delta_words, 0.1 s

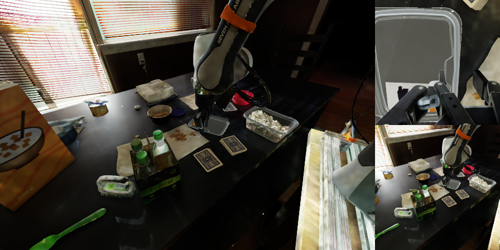R 56 385 496, 0 100 0, -50 0 -87, 41. Camera 412, -2 60 80, 100 4 0

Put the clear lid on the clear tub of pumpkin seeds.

R left 1 down 8 tipaway 0 open 1
